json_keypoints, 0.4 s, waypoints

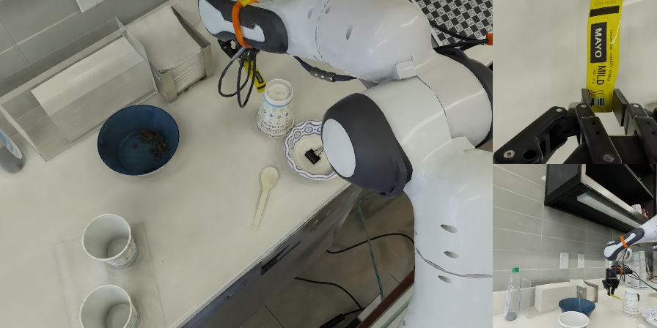R 696 -210 62, 0 0 -100, 28 96 0, 28. Camera 165 233 882, 34 -29 -89, -64 -77 0
{"arm": {"points": [695.9, -210.5, 181.5, 689.0, -233.7, 61.5, 702.3, -187.3, 61.5]}}

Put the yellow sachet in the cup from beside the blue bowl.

{"arm": {"points": [657.7, -114.5, 259.6, 678.3, -88.6, 143.8, 679.4, -69.5, 150.1]}}
